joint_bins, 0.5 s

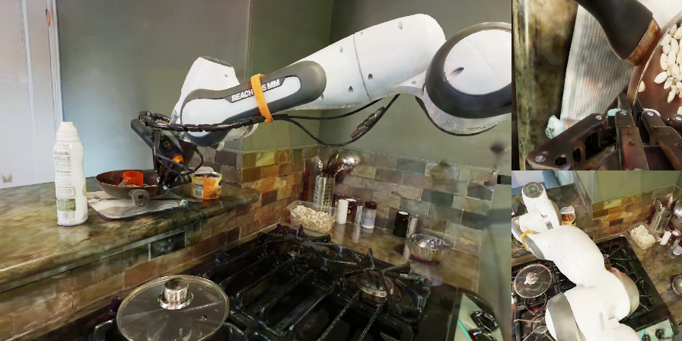R joints -7 38 18 -74 -15 139 98, 845 94 211, 47 7 -88, 87 9 48, 5. Camera 222 488 418, 62 -76 -20, -76 -64 7

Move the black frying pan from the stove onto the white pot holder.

126 121 129 122 130 127 127 70
